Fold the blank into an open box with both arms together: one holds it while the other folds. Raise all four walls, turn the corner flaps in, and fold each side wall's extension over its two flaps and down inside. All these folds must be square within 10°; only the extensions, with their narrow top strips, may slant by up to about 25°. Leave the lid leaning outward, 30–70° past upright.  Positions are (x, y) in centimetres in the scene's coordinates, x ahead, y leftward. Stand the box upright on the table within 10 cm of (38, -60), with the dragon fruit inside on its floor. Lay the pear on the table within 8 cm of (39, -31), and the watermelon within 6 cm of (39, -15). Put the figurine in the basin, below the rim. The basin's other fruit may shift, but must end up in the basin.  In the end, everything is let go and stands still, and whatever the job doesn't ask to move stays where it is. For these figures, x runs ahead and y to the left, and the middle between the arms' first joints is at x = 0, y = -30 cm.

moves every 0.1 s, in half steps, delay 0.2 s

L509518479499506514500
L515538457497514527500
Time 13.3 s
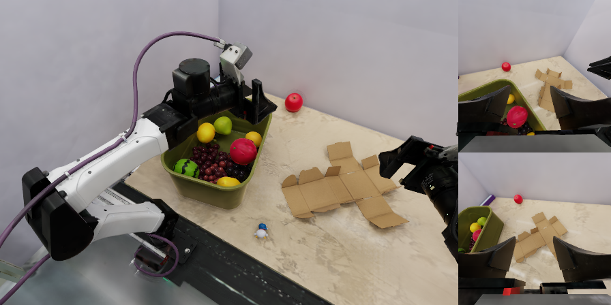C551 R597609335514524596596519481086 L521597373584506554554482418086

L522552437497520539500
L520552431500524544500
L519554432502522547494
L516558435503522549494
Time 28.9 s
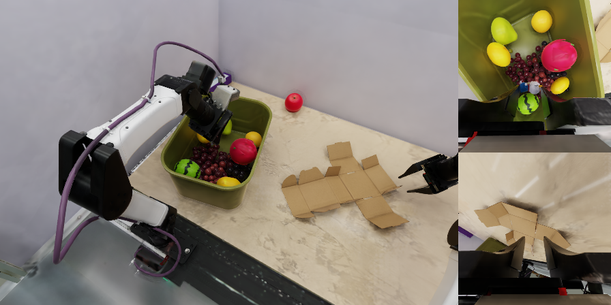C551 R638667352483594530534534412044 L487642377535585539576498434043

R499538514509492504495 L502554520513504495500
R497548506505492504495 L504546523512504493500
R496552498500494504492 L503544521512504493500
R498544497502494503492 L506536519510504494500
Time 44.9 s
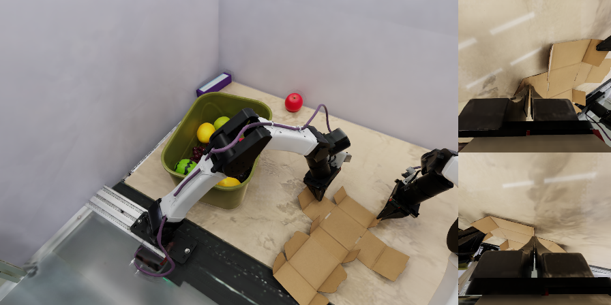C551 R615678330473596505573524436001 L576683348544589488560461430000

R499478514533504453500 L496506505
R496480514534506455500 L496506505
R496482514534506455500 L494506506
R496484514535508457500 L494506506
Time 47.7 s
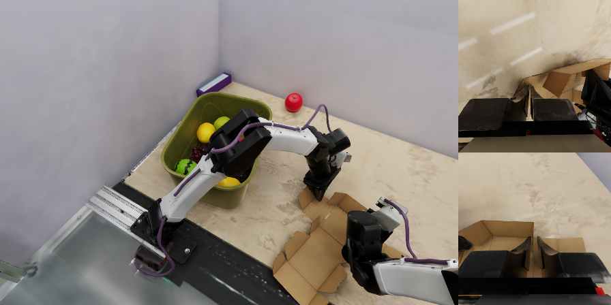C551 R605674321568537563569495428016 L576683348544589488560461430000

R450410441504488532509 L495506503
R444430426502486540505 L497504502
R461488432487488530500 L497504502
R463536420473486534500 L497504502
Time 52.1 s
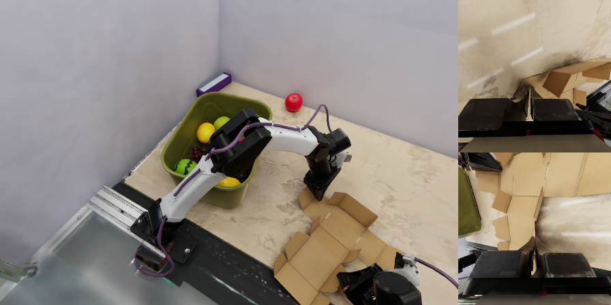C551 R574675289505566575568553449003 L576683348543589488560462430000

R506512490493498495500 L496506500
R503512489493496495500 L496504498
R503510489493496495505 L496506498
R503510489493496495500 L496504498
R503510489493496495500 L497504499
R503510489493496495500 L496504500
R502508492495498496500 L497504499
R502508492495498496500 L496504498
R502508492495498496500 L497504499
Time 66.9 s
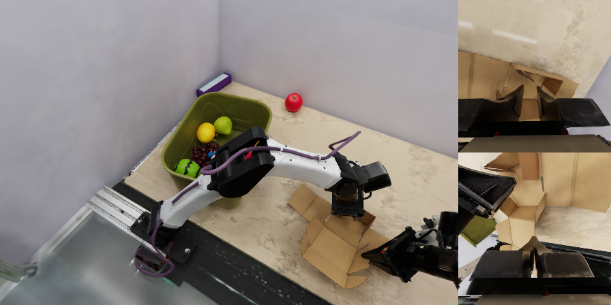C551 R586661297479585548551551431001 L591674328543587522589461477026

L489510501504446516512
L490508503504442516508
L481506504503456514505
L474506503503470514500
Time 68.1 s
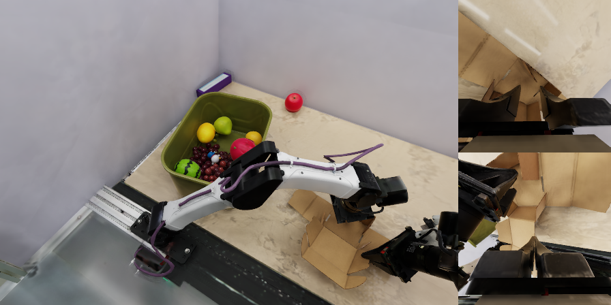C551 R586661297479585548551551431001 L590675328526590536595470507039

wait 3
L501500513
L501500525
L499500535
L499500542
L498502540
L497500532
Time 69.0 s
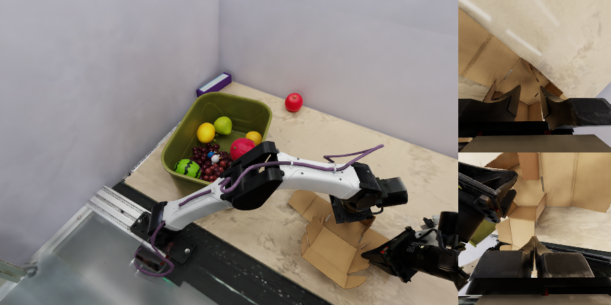C551 R586661297479585548551551431001 L589675329525590536595471508039

L497500518499504498494
L496500509499504498494
L491498508499516498489
L489490509499528498493
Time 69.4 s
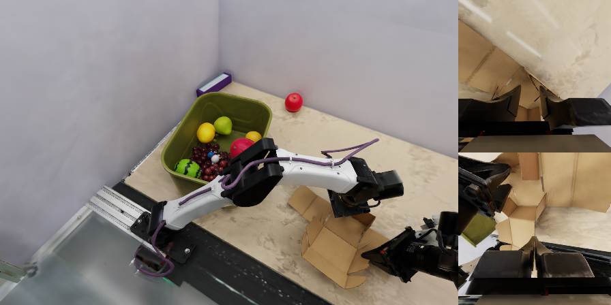C551 R586661297479585548551551431001 L589676333524590537595471509036

L483482507500540496492
L486462508498548492500
L488452507498552488495
L496452505498550488500
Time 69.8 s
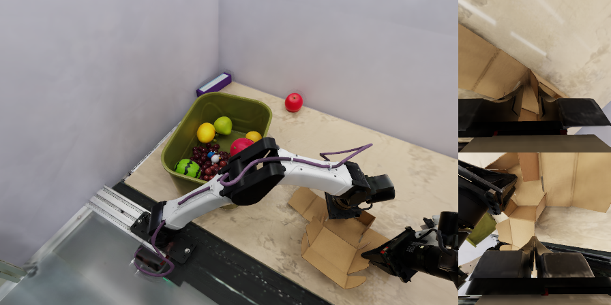C551 R586661297479585548551551431001 L585681333523591535597476499025

L499458503499544487500
L501460502499544487500
L498464501498548488500
L502462503498540488500
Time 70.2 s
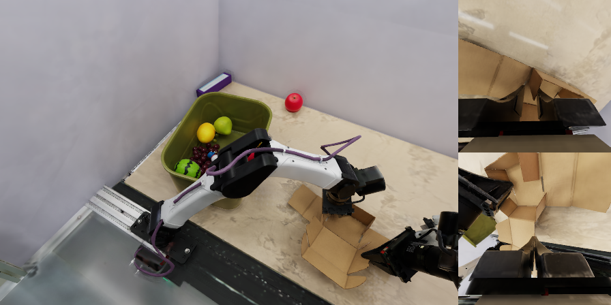C551 R586661297479585548551551431001 L581680333530591529595476478022

L504460507497540486500
L502460508497542486500
L503460505498534488500
L507460505498526488500
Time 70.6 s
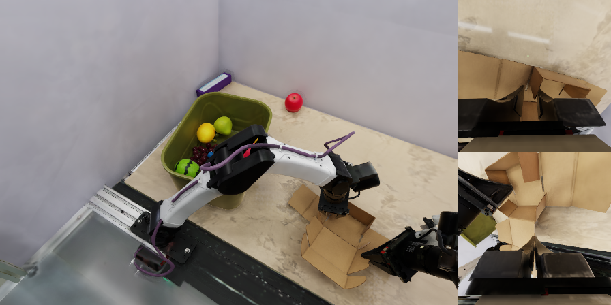C551 R586661297479585548551551431001 L580680334533591523590476465022

L511460503499516487500
L512460500498512485500
L513460502498508485500
L511460503497508486500
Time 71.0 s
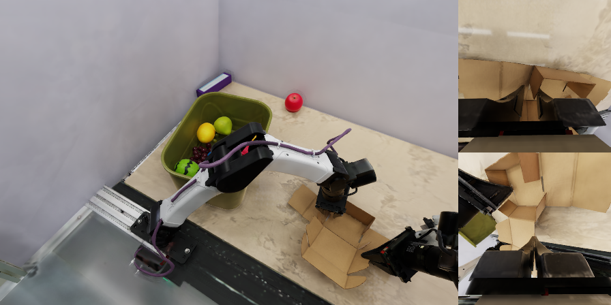C551 R586661297479585548551551431001 L579680334535592519587476457022

L511462503498506488500
L509472504499504491500
L504492502
L499508498
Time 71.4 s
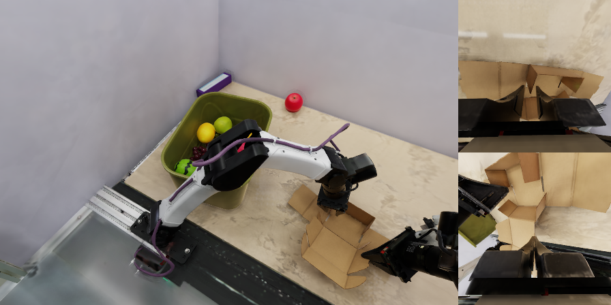C551 R586661297479585548551551431001 L580675334541590517584471454022

L496514498
L496514498
L497512499
L496512498
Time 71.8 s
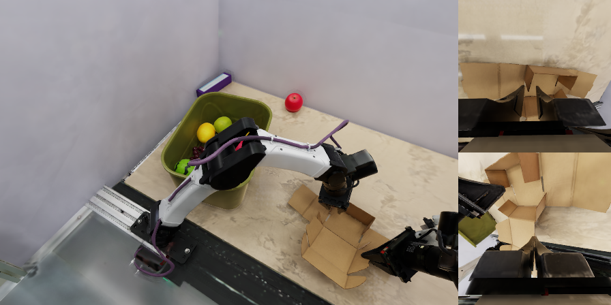C551 R586661297479585548551551431001 L581674335543589517583469453022

L497512499
L497512499
L497512499
L497510499
L497496499499498503514
L496482500499498503514
L496454500499498503510
L500424500
L504406500
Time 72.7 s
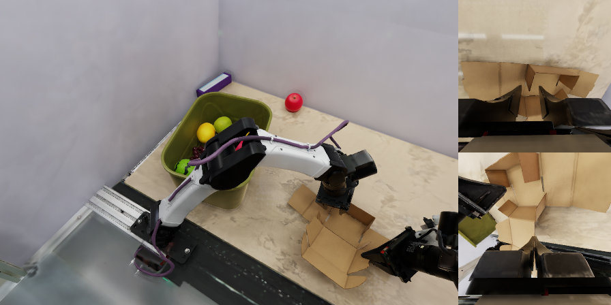C551 R586661297479585548551551431001 L580674334540590516584471453035

L502400499
R505500497500504500499 L477424508491510501485
R509500495500508500499 L459440517483522503485
R511500491500510500499 L445452525477534504476
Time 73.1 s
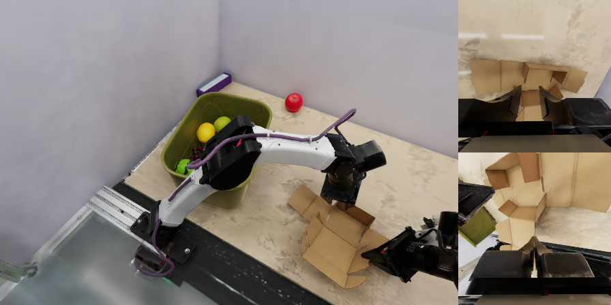C551 R586661297479585548551551431001 L581665335541590516583471453033

R514502488500514500499 L440448532473540502486
R516504484498516501499 L443460514471546498483
R517510481497518502499 L449470492469550495493
R511516480493514504499 L460490470471550494500
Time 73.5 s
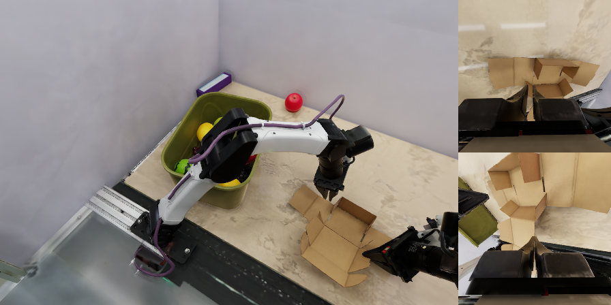C551 R587659298480584550549553431001 L574665340536593503580471448004

R505520481490510503499 L464508461472546495500
R501520481490506503499 L467520459474540499500
R501520481490506503499 L476512470480528498500
R501520481492504502499 L486516476487516498500
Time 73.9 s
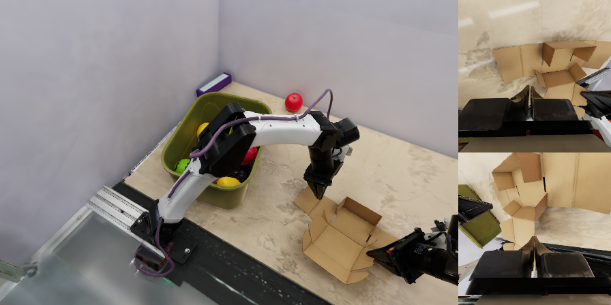C551 R588658297483583552546554429001 L567666339534592482567462436000

R501520481492504502499 L490524478490510499500
R500518484492504502499 L496526481493506500500
R500512488494504501499 L504520484494504497500
R500506493 L508516486495504496500
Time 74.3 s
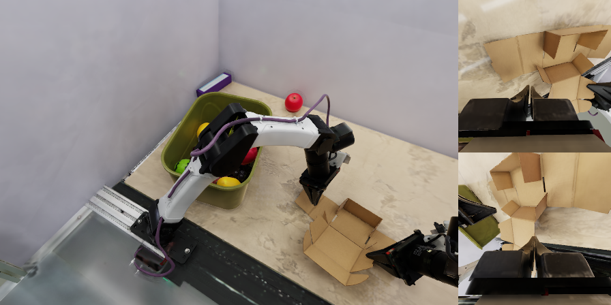C551 R588660296483584551545553428001 L565669336532592477564461434000

R501504495 L507520484495504496500
R501504495 L504522484494502497500
R500502496 L505522481494502497500
L506516483494502497500
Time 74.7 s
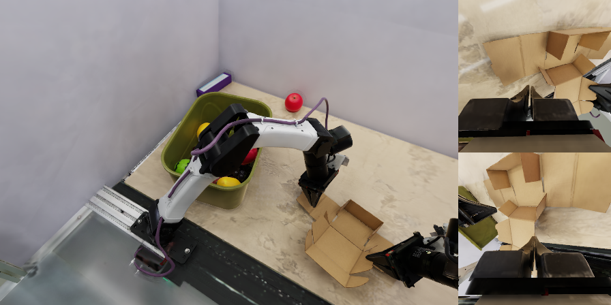C551 R588661296483585550544552427001 L565672336533592477564460434000

L509508483494502497500
L509502483494502497500
L506502483495502499500
L505500481495502499500
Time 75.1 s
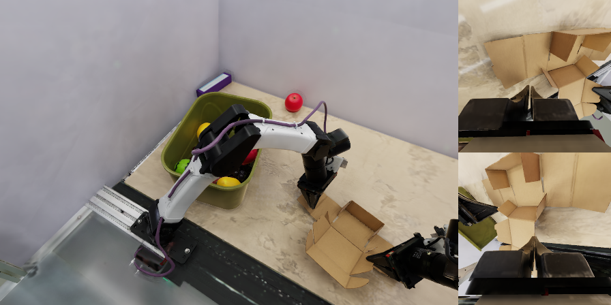C551 R588661295483585550543552426001 L565674336533591477563460434000

L503502482495502499500
L504500484495502499500
L503502489
L501500495
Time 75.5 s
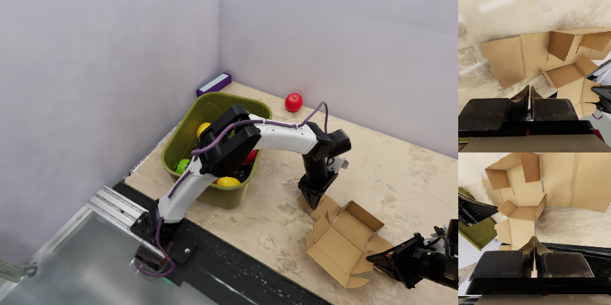C551 R588661295483585550543552426001 L566674335534591476563459434000

hold
hold
hold
L519498480
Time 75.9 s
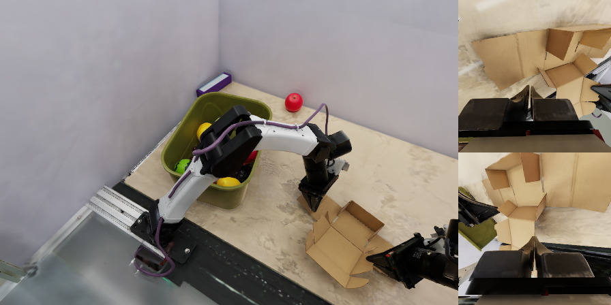C551 R588661295483585550543552426001 L566674334534590474562458434000

L538498458500502500500
L557496458
L568492470
L557488483
L544490489
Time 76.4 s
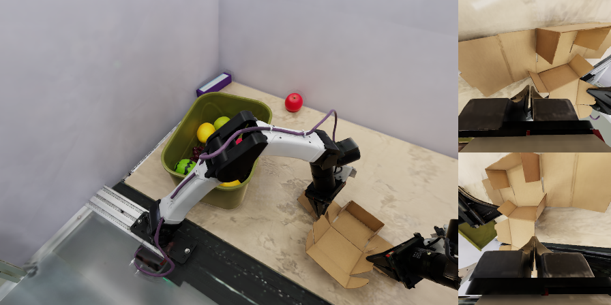C551 R588661295483585550543552426001 L571675328534590472560457433000

L521492493502496503500
L507492496503496505500
L481484523503498505500
L464474553505498504500
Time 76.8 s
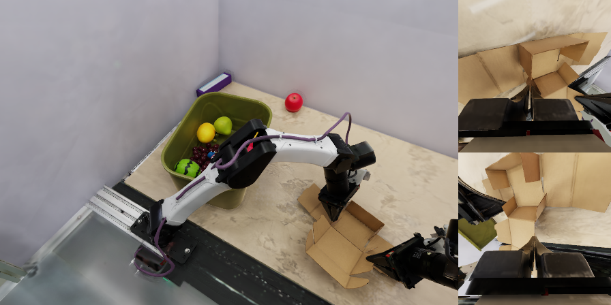C551 R588661295483585550543552426001 L579675325535589472560456434000

L461470561
L460460578512492489514
L460448583519488477507
L470430584527484462507
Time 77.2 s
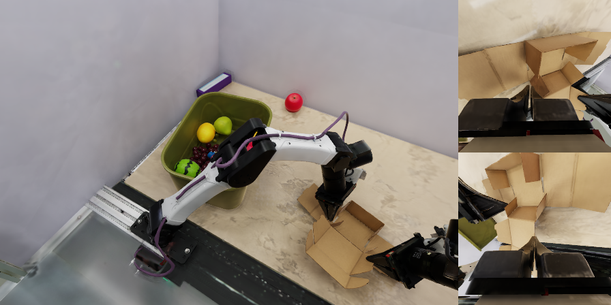C551 R588661295483585550543552426001 L576676328532590472563458435000

L496410594536482447500
L504414604538482446521
L501430610537482451521
L492466603530488464540
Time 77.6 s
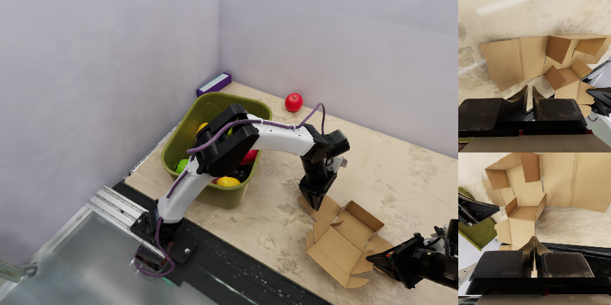C551 R588661295483585550543552426001 L567672337541589480564456438009

L485492591523492475531
L490498568520498482523
L501502546517502486508
L511500528515504487500
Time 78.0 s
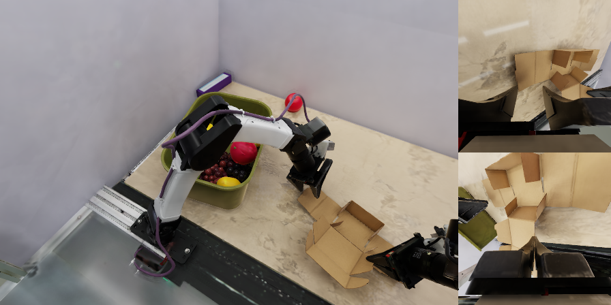C551 R588661295483585550543552426001 L563672348553584490564453439054

L514502520514504488500
L512508516511502491500
L509512516510502494500
L509514516509502495500
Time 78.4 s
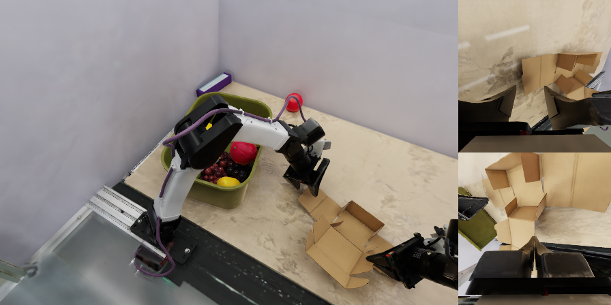C551 R588661295483585550543552426001 L564674350556582492562452438059

L506518515509502495500
L505520513508500498500
L504520511508502498500
L505512513508502498500
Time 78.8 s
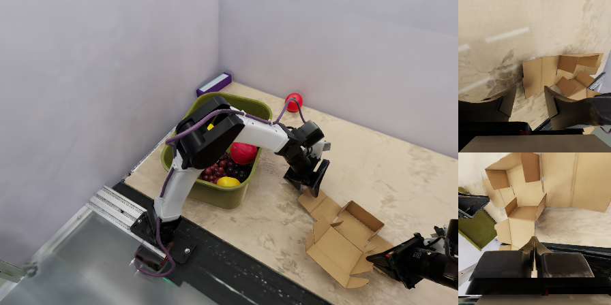C551 R588661295483585550543552426001 L564676351557582493561452437059

L505506513508500498500
L505502513508500498500
L502500512508500498500
L502500512508500498500
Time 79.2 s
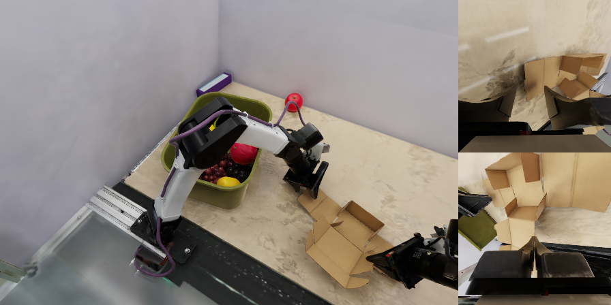C551 R588661295483585550543552426001 L565678351557582493561452437059

L501500511508500498500
L501500511508502498500
L501498511506502499500
L502498508
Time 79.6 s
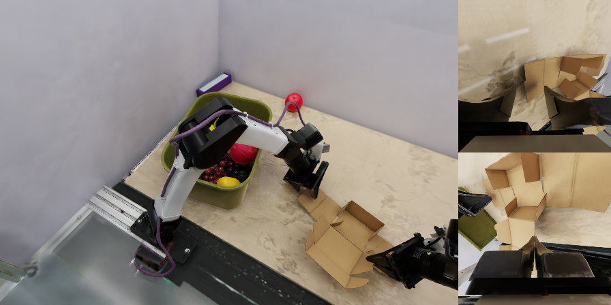C551 R588661295483585550543552426001 L565678351558581494561452437059

L500498504
L500496504
L502496503
L501496502
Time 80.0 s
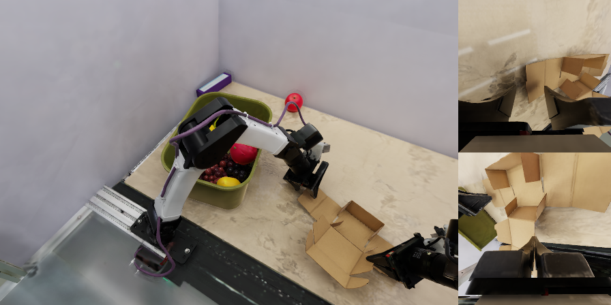C551 R588661295483585550543552426001 L565679352558581495560453435059

L503496501
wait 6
L500460500
L500424500
L512398472501500506479
L523380443503502514479
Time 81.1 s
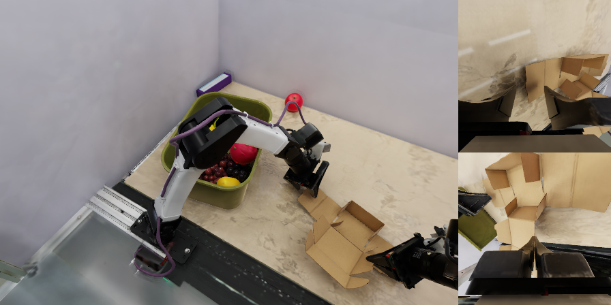C551 R588661295483585550543552426001 L565677352558582495560454435059

L532396419505502518460
L529424402503502521468
L516462408499498526476
L512496420498494529487
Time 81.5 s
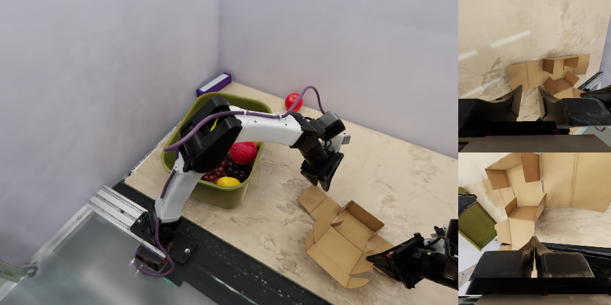C551 R588661295483585550543552426001 L573661346557582496558457431022

L518518427498492529493
L520530426498492529500
L523534423499494526500
L528532424500492523500
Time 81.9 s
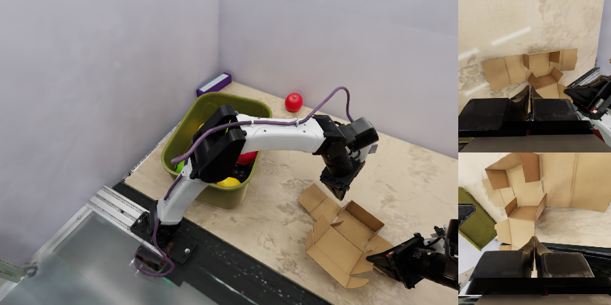C551 R588661295483585550543552426001 L580655333552585496558461429000

L526530432500492521500
L513556451500492516500
L497582467499492514500
L487594482498490513500
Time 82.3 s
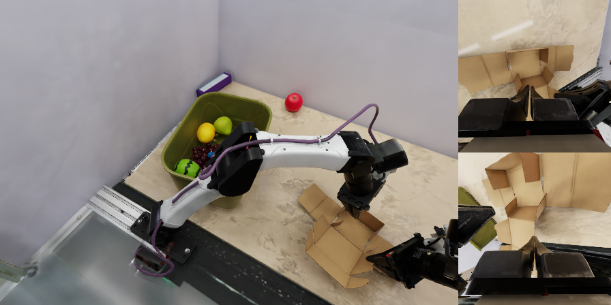C551 R588661295483585550543552426001 L588658321546588496560465428000

L484574504500490507500
L481546520502492503500
L476524530
L472504536
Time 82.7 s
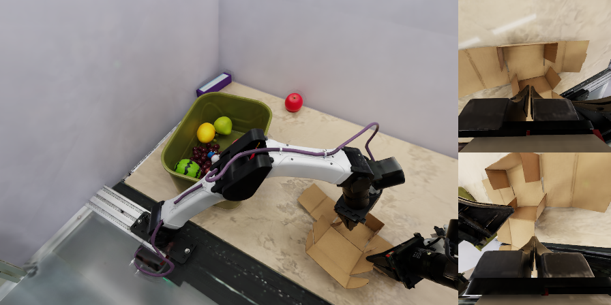C551 R588661295483585550543552426001 L585671318540591496563469429000

L481488536501496495500
L491472528502496492500
L503422521503498489500
L502386515502500492500
